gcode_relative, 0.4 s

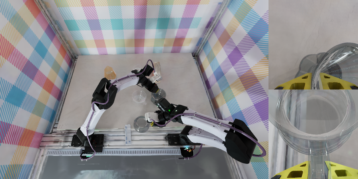R 101 -107 57, -4 53 -84, 100 7 -1, 14. L 334 -157 72, -9 -68 -73, -79 -39 47, 7. Camera -108 0 854, 50 1 -87, -1 -100 -1

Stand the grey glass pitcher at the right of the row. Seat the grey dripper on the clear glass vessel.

T1 G91 G1 X-1.0 Y-0.5 Z15.4 A-0.4 B0.2 C0.0 S0.0
T2 G91 G1 X0.8 Y-0.3 Z16.9 A-0.2 B-0.2 C0.2 S0.0
